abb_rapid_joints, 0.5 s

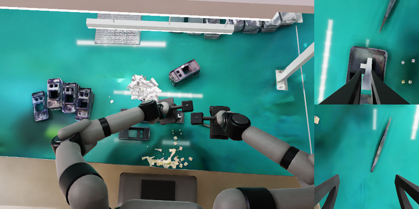R joints -49 72 -70 -130 -2 45 -54, 340 -189 122, 0 8 -100, 100 2 0, 75. L joints -37 26 -67 -99 13 48 -30, 397 -41 32, 7 -42 -90, -99 -16 0, 13. Camera 76 19 1169, 31 1 -95, 7 -100 1
T_ROB_R: MoveAbsJ [-49.3,71.5,-70.2,-129.7,-2.3,44.9,-53.7], vmax, fine, tool0;
T_ROB_R: g_MoveTo 74.9;
T_ROB_L: MoveAbsJ [-37.2,26.1,-66.7,-98.7,12.8,48.2,-30.0], vmax, fine, tool0;
T_ROB_L: g_MoveTo 12.8;

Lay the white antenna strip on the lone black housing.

T_ROB_R: g_MoveTo 75.7;
T_ROB_L: MoveAbsJ [-37.1,25.5,-66.9,-97.7,12.2,47.9,-29.9], vmax, fine, tool0;
T_ROB_L: g_MoveTo 26.7;
